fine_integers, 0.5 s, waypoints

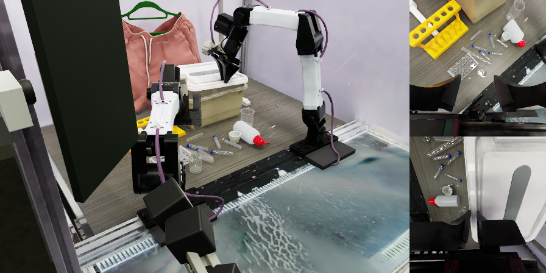R 323 -121 213, 5 51 -86, 100 0 5, 16. L 155 169 175, 55 -55 -63, -63 -77 12, 87. Camera -684 659 723, 71 -48 -52, -57 -82 0
32326,-12072,21277,-19266,-19505,-5812,1584,15505,16924,17528,24110,-7794,10669,8714

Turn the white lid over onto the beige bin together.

33360,-13443,19989,-19891,-19764,-5381,0,16294,17099,17452,24918,-8497,10872,8758
